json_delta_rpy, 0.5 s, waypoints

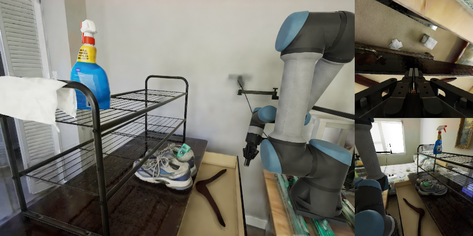R 230 -204 -1, 12 46 -88, -40 83 38, 1. Camera 308 691 447, 33 -91 -26, -94 -35 5

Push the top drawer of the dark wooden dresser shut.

{"arm": {"position": {"x": 4.7, "y": 1.8, "z": -45.0}, "rotation": {"roll": 0.4, "pitch": 0.4, "yaw": -0.7}, "grip": 0.00}}
